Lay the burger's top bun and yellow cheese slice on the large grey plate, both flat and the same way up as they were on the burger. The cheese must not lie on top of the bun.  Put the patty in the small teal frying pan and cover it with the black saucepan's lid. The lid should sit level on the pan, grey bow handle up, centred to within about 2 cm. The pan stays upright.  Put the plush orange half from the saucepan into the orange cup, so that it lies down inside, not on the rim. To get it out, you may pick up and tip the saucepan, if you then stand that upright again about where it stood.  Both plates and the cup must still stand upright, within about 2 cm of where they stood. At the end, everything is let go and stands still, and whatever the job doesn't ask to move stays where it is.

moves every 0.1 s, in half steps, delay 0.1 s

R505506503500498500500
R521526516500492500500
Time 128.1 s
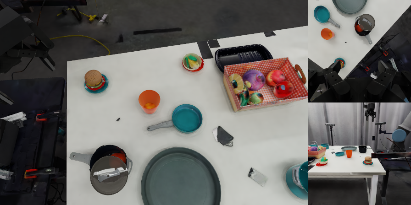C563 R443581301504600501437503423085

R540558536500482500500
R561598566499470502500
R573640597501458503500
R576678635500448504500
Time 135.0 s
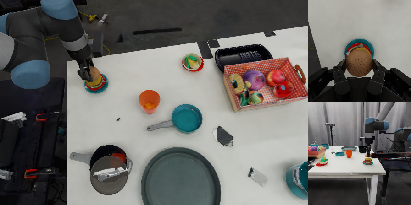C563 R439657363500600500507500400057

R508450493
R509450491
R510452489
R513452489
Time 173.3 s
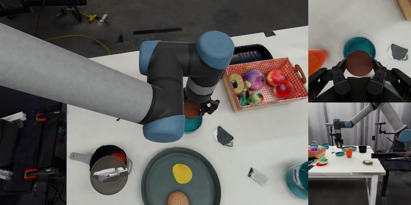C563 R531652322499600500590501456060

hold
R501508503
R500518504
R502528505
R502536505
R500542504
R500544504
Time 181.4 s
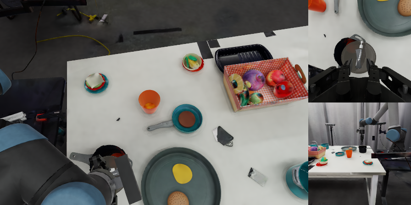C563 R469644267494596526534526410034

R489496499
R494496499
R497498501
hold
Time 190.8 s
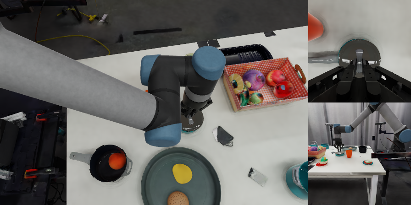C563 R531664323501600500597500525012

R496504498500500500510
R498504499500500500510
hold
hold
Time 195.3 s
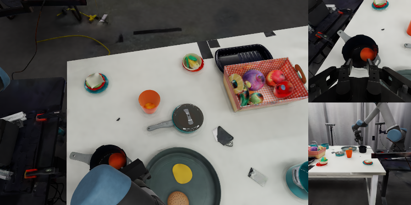C563 R471648268455576547581512558034

R418460480539500498500
R449474489526500498500
R471484494514500498500
R486492497507500499500
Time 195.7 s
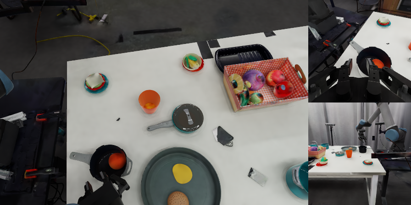C563 R460643265455567559581502559034

R494496499
hold
hold
hold
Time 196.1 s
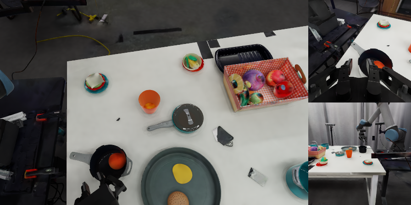C563 R459642265455565561581500559034

hold
R504510497500498500500
R507520495500494500500
R505530496500492500500
R504538497500490500500
R501542503500490500500
R496542507500490500500
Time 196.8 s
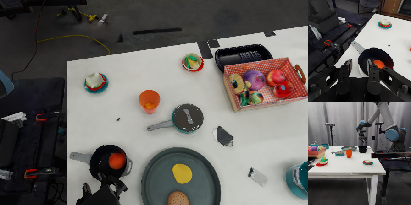C563 R459644264454565560579500561034

R493544510500492500500
R491544513500494500500
R487544516
R486542518
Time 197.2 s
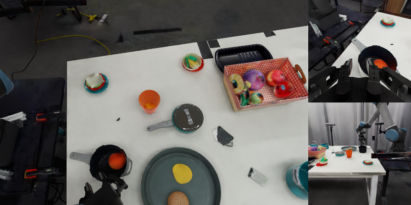C563 R458649265452565559577500563034

R485542519
R485542519
R484542521
R483540520
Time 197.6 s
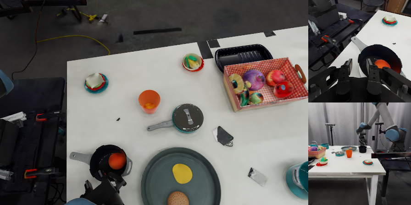C563 R456653267452565558577500564034

R485534519
R487530516
R492522511
R493518510
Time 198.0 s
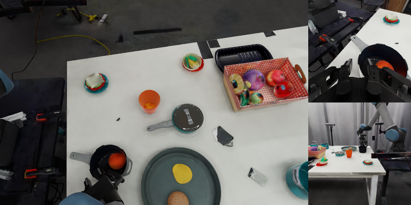C563 R455657269452565558577500564034

R496514507
R497510505
R500508504499500502466
R501506503499500502466
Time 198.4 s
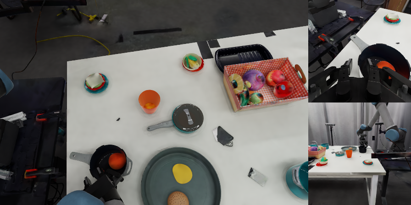C563 R454658270452565558577500564034

R501506503499500502466
R501506503
R500504500500500500479
R500504500500498500493
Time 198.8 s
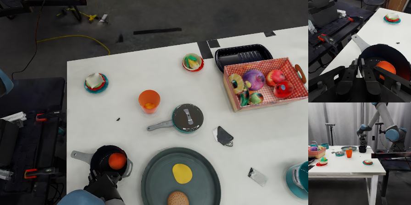C563 R454659271451565558577500564006

R500502500500498500494
R500502500500498500494
R501502498500500500494
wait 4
R501494503496500500494
R501484507492500498494
R501478516483500498494
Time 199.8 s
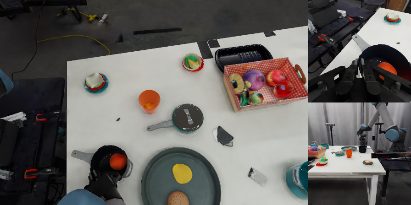C563 R454659271451565558577501564006

R500474522475500496494
R499472529468500497494
R499472533464500495494
R498472535462500496494
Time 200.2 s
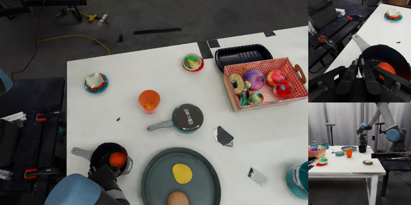C563 R454656273452571552577506564006

R498472535462500496494
R497474537462500496494
R497474537460500495494
R498476538460500495494
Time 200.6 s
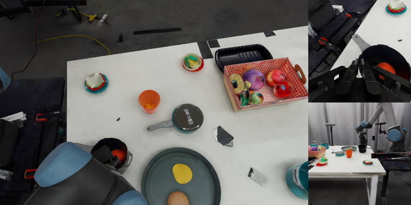C563 R454654278453579540577515562006

R498476538459500497494
R497478539457500496494
R497480539457500496494
R497480539457500496494
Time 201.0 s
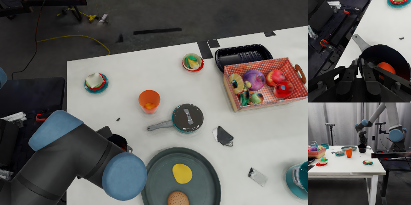C563 R453651283454585526577524559006

R497482539455500495494
R497484539455500495494
R497486541455500495494
R497488541455500495494
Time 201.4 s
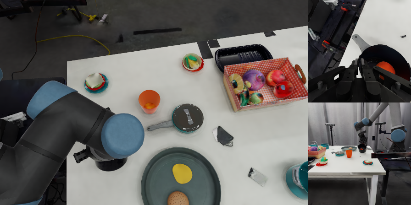C563 R453650287455589510577533554006

R498490542455500495494
R498492542455500495494
R498492542455500495494
R498494542454500494494
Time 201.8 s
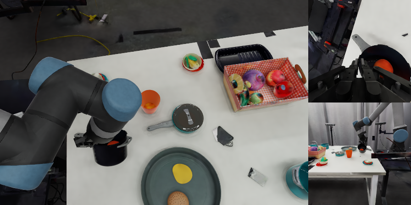C563 R452649293456590494578541547006

R498496542454500494494
R498500542454500494494
R497502541455500495494
R497506541455500495494
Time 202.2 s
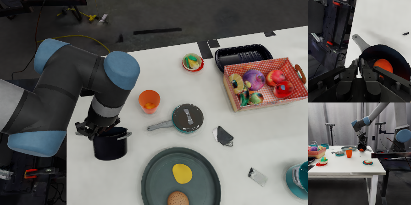C563 R452649298458588477579548538006

R497506541457500496494
R499508540457500496494
R499510540457500496494
R499512540457500496494
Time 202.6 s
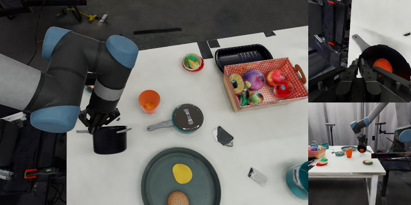C563 R451650303460583461580553529006

R500512538459500497494
R500510530468500497494
R501508528470500498494
R500508525472500497494
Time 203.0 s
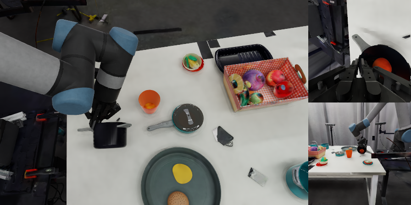C563 R451652307460576448581556520006

R501508523474500498494
R501508523471500499494
R501506523470500498494
R502504522470500498494
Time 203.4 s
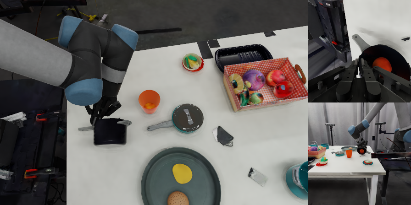C563 R451653310461570440581557513006

R502502517474500498494
R503500515472500497494
R502498513470500498494
R502496513468500497494
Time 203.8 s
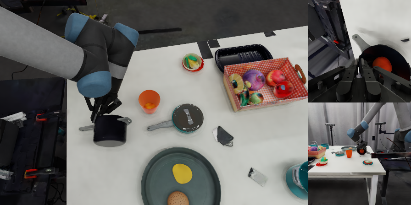C563 R451654313461562432582557506006

R502496513470500498494
R502496513470500498494
R503498511472498497494
R502498510474498498494
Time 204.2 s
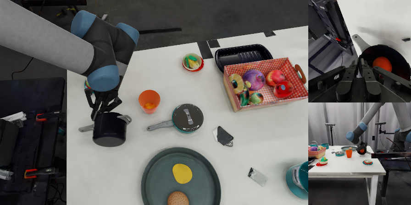C563 R451654314462553425582557499006

R503498508476498499494
R503498508479500498494
R503498508480500499494
R503498506485500499494
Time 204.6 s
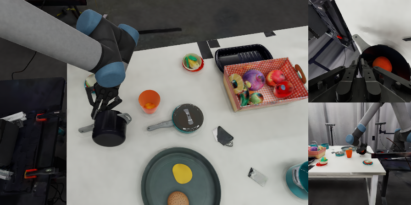C563 R451654315462546419583556493006

R502500505485500499494
R502500505485500499494
R502500505485500499494
R503500506485500499494
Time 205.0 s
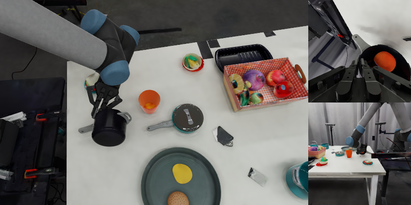C563 R450654316463540417583555489006

R503500506485500499494
R503500506483500498494
R503500506482498500494
R502500505485498499494
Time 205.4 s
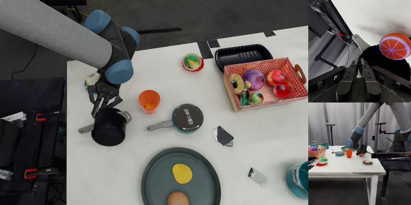C563 R450654317463535414583553486006

R503500504488498501494
R504500502491500500494
hold
hold
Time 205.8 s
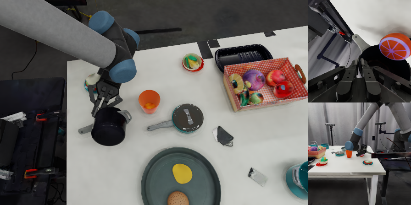C563 R450654317463530412583552483006

hold
hold
hold
hold
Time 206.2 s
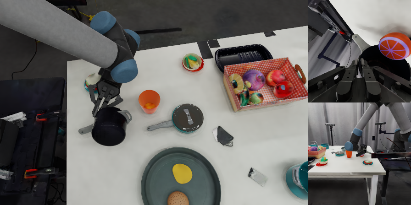C563 R451654317463529412583552482006

hold
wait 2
R499496488513500500494
R500494478526500502494
R501492469538500502494
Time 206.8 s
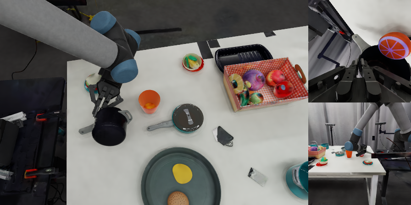C563 R451654317463530412583553483006

R502492462546500504494
R502494458550500504494
R503494456551500502494
R502496454553500503494
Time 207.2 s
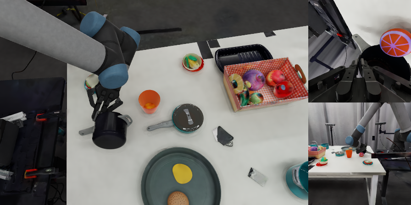C563 R451654313462544419583556492006

R502498454553500503494
R501496455553500503494
R503494456551500502494
R502490458550500504494
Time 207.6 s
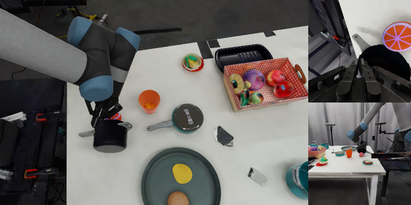C563 R452653308461560430582558505006

R501484460548500503494
R501482460548498503494
R500480462548498503494
R503480461548498503494
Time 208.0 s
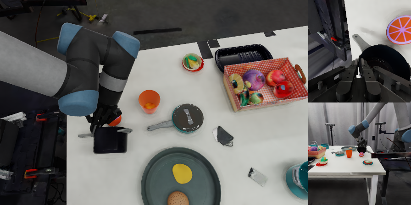C563 R452652303460573444581557516006

R503482461551500502494
R503484461551500502494
R502486458551500502494
R502488458553500503494
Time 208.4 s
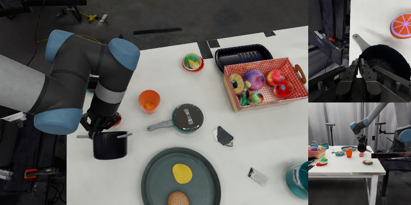C563 R452650298459582460580553528006

R502490458553500503494
R502492458555500504494
R502494458555500504494
R502498458555500504494
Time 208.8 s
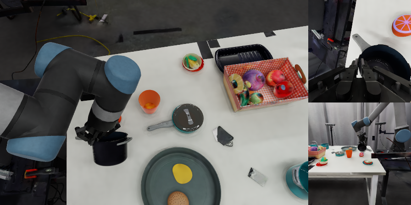C563 R453649293458588479579547539006

R503500456555500504494
R504502457553500503494
R504504457553500503494
R504508457553500503494
